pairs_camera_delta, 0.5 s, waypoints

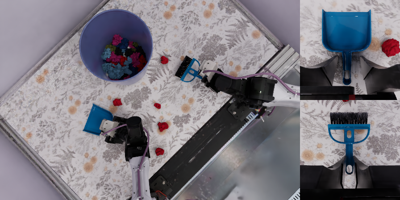R 229 -89 892, -56 -37 74, 51 -86 -4, 18. L -155 117 947, -75 -26 60, 35 -94 4, 58. Camera 970, 0 -4 -100

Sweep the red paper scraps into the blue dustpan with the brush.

R: position x=+0 y=+0 z=+0 grip=-18 | L: position x=+0 y=+4 z=+2 rotation rx=-0.6 ry=-0.2 rz=-0.6 grip=+2
